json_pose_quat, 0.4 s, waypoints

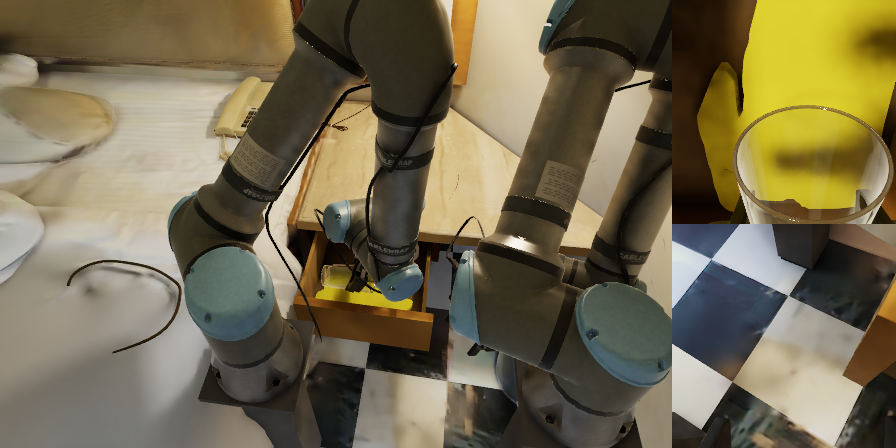R 199 -105 71, -31 40 -86, 86 50 -8, 88. L 319 147 90, 1 38 -93, -100 3 1, 61. Camera -328 2 1023, 65 17 -74, 17 -98 -8
{"right": {"position": [0.199, -0.105, 0.071], "rotation": [0.246, -0.492, -0.829, -0.095], "gripper": 0.088}, "left": {"position": [0.319, 0.147, 0.090], "rotation": [0.137, -0.683, 0.705, 0.136], "gripper": 0.061}}

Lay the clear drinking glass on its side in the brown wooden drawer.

{"right": {"rotation": [0.246, -0.493, -0.829, -0.094]}, "left": {"position": [0.321, 0.147, 0.061], "gripper": 0.021}}
